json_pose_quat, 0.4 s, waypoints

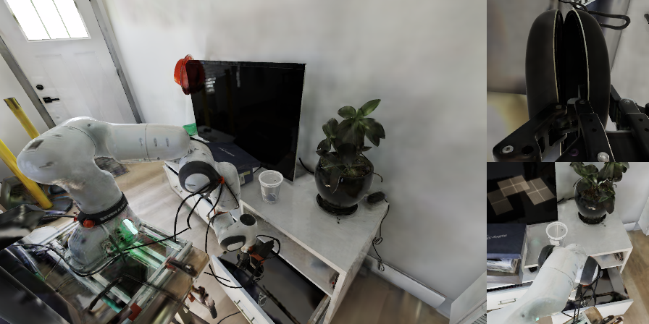R 292 -303 234, -7 6 -100, -98 17 8, 22. Camera -178 -633 1227, 72 44 -53, 48 -88 -8
{"arm": {"position": [0.292, -0.303, 0.234], "rotation": [0.006, 0.644, -0.764, -0.044], "gripper": 0.022}}

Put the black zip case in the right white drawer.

{"arm": {"position": [0.292, -0.300, 0.229], "rotation": [0.008, 0.653, -0.755, -0.055], "gripper": 0.000}}
